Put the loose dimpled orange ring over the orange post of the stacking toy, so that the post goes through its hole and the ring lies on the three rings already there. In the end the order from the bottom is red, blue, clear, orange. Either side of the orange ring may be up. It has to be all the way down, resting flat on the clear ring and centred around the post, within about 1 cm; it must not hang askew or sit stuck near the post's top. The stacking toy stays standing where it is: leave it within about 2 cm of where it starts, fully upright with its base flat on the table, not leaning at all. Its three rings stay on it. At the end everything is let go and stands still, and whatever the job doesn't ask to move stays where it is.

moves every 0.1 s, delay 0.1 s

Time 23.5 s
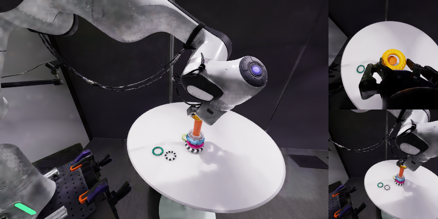C529 R545577375496571570600500506086e438480326

R499505504
R500510502
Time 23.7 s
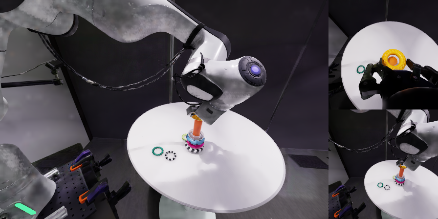C529 R544577375495571570600500507086e438480326

R501514501
R501519501
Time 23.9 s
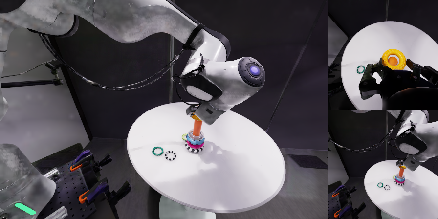C529 R544578375495571570600501507086e438480326

R502522501
R503529502
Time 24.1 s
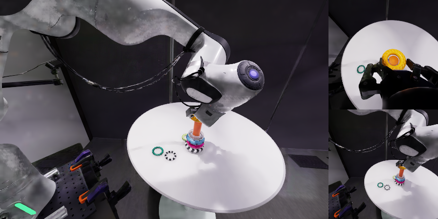C529 R544580375494571570600502506086e439481327

R503535502
R503538502
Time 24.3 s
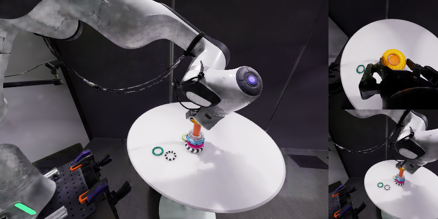C529 R544584375494572570600502506086e440483327

R503536502
R503530502
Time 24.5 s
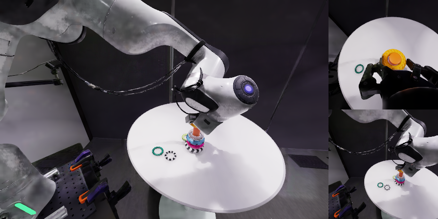C529 R543590375494572569600502506086e442485328

R503519502502499498490
R504515502502499497490
